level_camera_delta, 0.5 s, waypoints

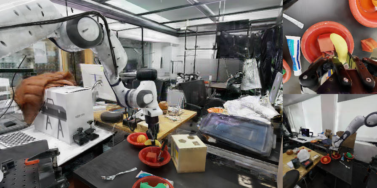R 69 448 827, 10 99 -4, 44 -1 90, 26. Camera 557, 0 21 98, 100 1 0

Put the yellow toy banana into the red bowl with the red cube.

R503505507501501500475
